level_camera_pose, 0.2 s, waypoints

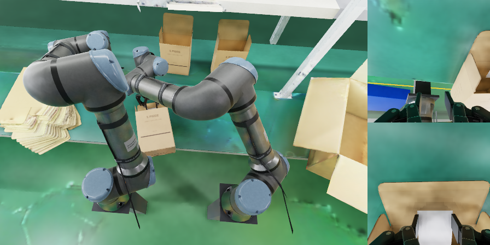R -151 929 579, 9 90 -42, 98 -1 19, 52. L -325 838 559, 13 71 -69, 98 0 19, 40. Camera 955, 2 88 47, 100 -2 0
R462732395509590458598499519052 L419710390513571431598500519040

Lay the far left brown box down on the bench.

R463733387510588454598499520044
